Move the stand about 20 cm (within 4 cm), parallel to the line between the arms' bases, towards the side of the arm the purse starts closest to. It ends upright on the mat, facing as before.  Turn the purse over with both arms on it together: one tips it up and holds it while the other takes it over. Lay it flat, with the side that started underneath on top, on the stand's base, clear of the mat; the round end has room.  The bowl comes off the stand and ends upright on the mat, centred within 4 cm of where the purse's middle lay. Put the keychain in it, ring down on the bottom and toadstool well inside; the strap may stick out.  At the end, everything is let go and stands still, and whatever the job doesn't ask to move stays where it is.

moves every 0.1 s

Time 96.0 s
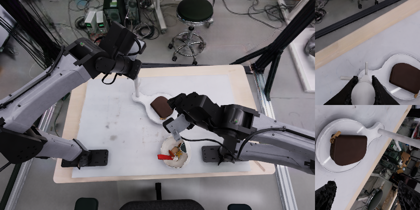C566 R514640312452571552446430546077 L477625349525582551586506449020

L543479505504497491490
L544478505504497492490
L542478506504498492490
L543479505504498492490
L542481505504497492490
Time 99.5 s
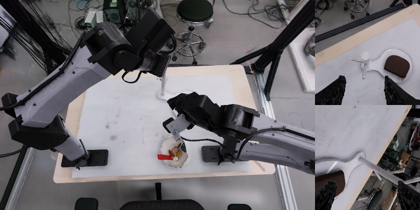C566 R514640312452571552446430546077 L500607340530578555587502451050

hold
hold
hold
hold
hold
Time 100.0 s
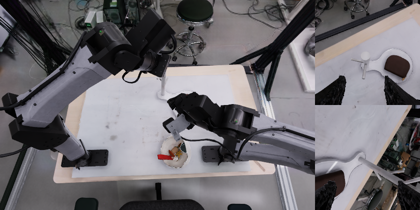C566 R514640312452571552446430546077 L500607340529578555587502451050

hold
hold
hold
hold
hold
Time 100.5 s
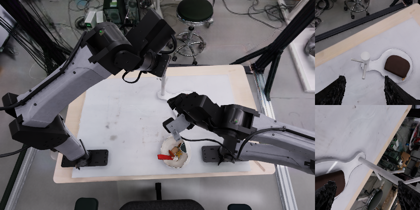C566 R514640312452571552446430546077 L500607340529578555587502451050

hold
hold
hold
hold
hold
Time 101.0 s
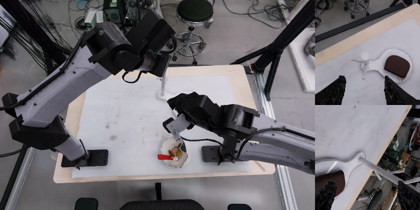C566 R514640312452571552446430546077 L500607340529578555587502451050

done
